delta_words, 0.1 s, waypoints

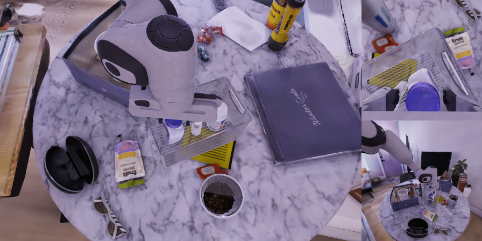R -17 537 274, 0 100 -1, -100 0 10, 60. Camera 670, 0 89 45, 100 0 0

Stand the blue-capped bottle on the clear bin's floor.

R left 1 up 11 away 1 tipaway 0 open 2
